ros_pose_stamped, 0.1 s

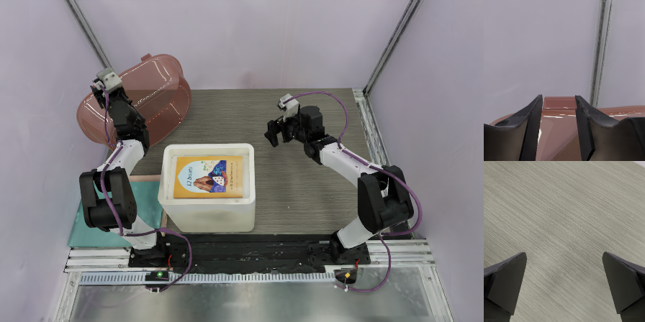R 418 -111 164, 72 57 -39, 61 -79 0, 89. L 457 462 356, 67 66 34, 71 -71 -2, 33. Camera -172 7 948, 50 1 -87, -1 -100 -2
right_pose: {position: {x: 0.4182, y: -0.1108, z: 0.1638}, orientation: {x: -0.790, y: -0.270, z: -0.520, w: 0.180}}
right_gripper: {position: 0.0889}
left_pose: {position: {x: 0.4571, y: 0.4618, z: 0.3557}, orientation: {x: -0.533, y: -0.213, z: -0.755, w: 0.317}}
left_gripper: {position: 0.0329}

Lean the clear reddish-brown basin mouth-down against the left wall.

right_pose: {position: {x: 0.4180, y: -0.1107, z: 0.1638}, orientation: {x: -0.790, y: -0.270, z: -0.519, w: 0.181}}
right_gripper: {position: 0.0890}
left_pose: {position: {x: 0.4560, y: 0.4677, z: 0.3897}, orientation: {x: -0.566, y: -0.228, z: -0.726, w: 0.317}}
left_gripper: {position: 0.0000}
